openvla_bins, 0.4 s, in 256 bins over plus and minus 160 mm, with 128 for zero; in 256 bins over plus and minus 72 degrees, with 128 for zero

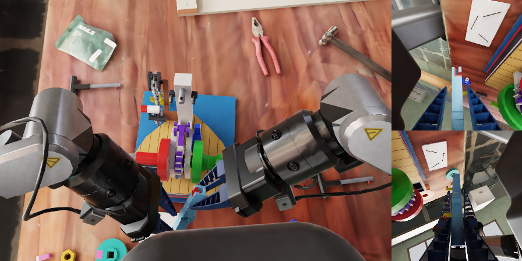R 0 115 527, -74 49 46, 4 71 -70, 18. L -43 166 577, 47 60 65, -3 -72 69, 34. Camera 775, 0 -37 -93

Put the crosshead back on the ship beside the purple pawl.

128 128 128 128 128 128 7 132 133 134 128 128 128 86
